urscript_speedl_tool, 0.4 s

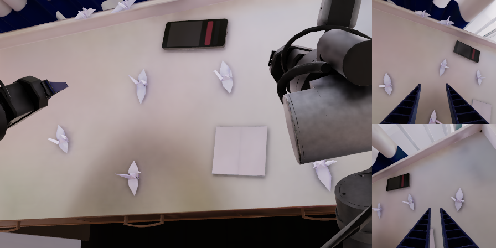R 13 558 299, -12 72 68, 92 34 -21, 19. L -428 522 298, 9 76 64, 94 -27 19, 47. Camera 726, -29 89 35, 95 31 0

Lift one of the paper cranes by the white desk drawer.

speedl(in_tool([-0.125, 0.082, -0.038, -0.10, -0.26, 0.67]), a=5) # right
rq_move(211) # right
speedl(in_tool([-0.026, 0.030, 0.007, 0.04, -0.35, -0.59]), a=5) # left
rq_move(143) # left
